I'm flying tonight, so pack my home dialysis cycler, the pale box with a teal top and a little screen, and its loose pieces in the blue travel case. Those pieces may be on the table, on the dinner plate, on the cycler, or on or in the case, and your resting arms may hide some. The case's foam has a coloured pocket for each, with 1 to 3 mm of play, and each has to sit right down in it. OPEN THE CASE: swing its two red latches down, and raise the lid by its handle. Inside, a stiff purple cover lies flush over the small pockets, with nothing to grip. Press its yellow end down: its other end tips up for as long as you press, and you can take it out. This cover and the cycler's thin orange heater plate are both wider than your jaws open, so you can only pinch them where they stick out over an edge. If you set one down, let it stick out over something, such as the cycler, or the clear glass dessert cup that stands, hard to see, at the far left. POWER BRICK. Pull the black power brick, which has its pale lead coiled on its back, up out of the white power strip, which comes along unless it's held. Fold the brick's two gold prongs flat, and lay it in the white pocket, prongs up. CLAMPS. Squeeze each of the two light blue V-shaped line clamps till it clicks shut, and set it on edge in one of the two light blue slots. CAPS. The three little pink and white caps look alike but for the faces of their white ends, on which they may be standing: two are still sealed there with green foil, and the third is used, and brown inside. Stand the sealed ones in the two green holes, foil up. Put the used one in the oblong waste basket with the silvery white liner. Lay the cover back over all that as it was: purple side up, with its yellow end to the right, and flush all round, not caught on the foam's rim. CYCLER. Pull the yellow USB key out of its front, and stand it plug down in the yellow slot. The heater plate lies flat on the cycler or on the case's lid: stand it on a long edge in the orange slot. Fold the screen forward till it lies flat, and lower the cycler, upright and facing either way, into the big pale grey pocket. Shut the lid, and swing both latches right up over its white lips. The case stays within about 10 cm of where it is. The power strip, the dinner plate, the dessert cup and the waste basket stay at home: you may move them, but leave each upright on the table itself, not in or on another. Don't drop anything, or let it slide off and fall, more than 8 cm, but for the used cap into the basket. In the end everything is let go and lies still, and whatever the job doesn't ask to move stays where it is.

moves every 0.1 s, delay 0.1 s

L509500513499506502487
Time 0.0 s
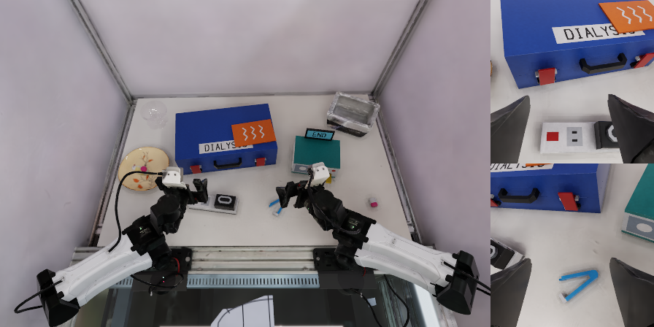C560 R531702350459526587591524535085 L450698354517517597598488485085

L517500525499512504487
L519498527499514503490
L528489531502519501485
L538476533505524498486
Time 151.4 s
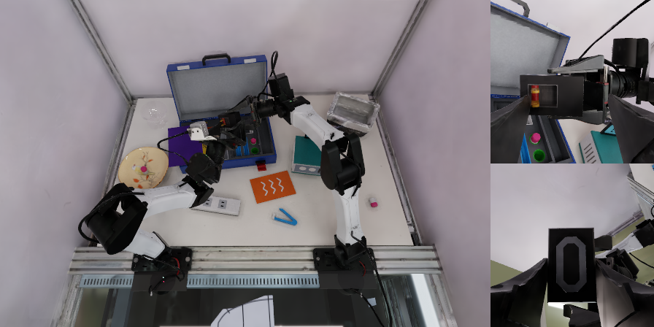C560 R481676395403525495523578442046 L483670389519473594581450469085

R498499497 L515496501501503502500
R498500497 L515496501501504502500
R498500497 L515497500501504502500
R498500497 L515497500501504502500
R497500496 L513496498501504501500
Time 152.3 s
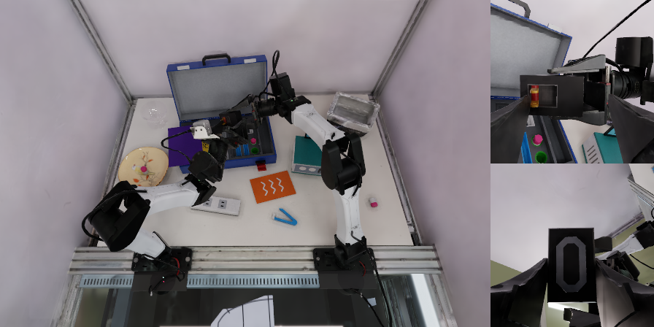C560 R482676396403525496523579443046 L484670390518473595583453471085

R496500494 L509496496501505499500
R496500494 L509496496501505499500
R496500494 L509496496501505499500
R496500494 L509496496501505499500
R496500494 L509496496501505499500
R496500494 L509496496501505499500
R496500494 L509496496501505499500
R496500494 L505494491501505499500
R496500494 L501492486501505499500
R496500494 L498490482501505499500
R496500495 L495489478501505499500
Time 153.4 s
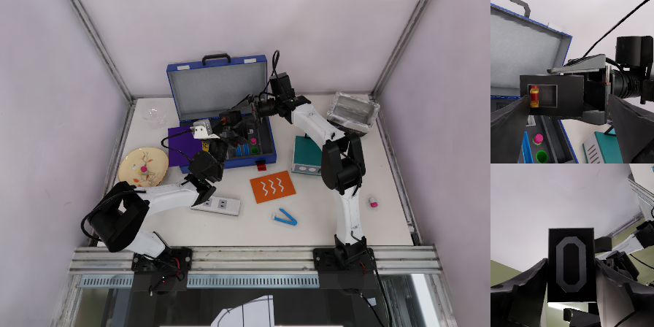C560 R482676396403524495523579443046 L484669390519474595584453471085

R496501498 L488492482503506497500
R498503501 L482495487504508494500
R501503505501503498490 L480497493505510492500
R504503508501504498490 L481499497506511492500
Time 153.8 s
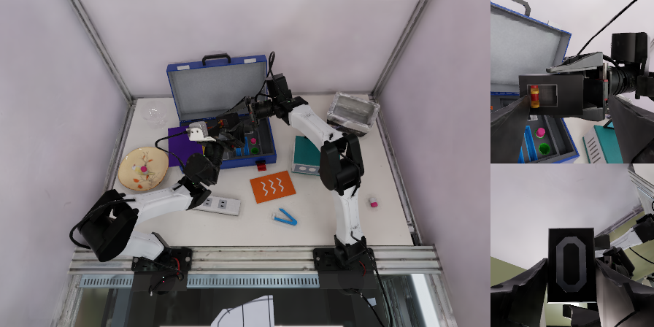C560 R480675393403523491524579443046 L482669386521476595583454470085

R505503508500503499490 L481500499505510492500
R506501506 L483499498504506493500
R506500505 L482501498503503493500
R506500504 L480503498503501494500
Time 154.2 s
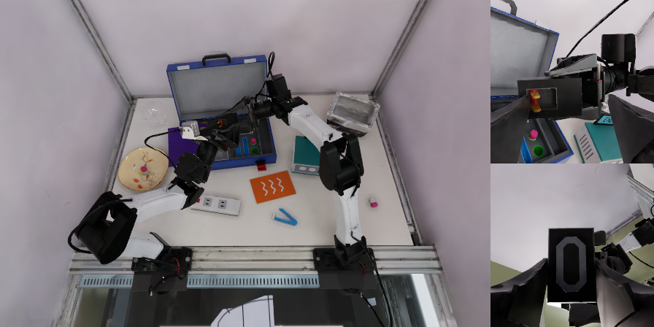C560 R479676394403525493524579443046 L480668387531471590576451458085

R505500504 L478505499502501494500
R504500503 L476506501502500495500
R503499502 L475509503501499495500
R503499501 L476511502500498496500
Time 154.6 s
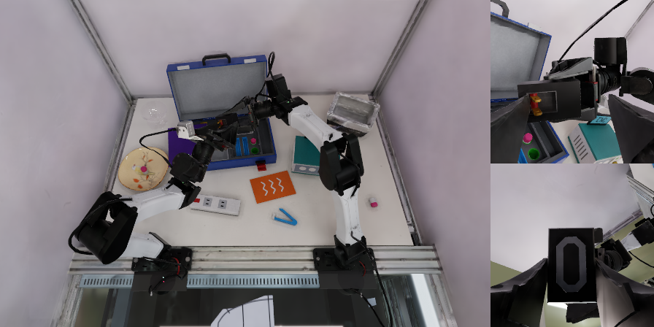C560 R479676394403525493524578443046 L479667387536467587571449452085

R503499501 L479512502499497497500
R502499500 L481512501499496498500
L482511502499495498500
L481512503498494499500
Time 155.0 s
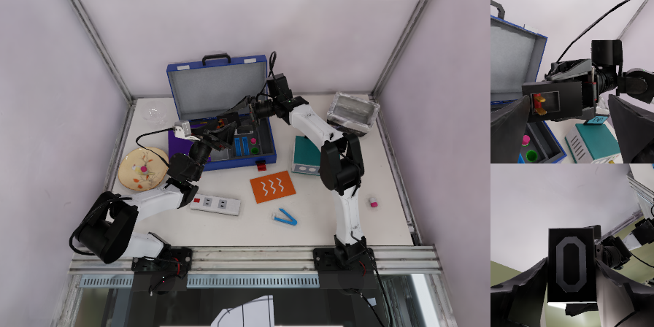C560 R480676394403525494524578443046 L478667387538465586569448449085

L480514503497493499500
L479513503497493499500
L482511503498493499500
L487502502500495498500
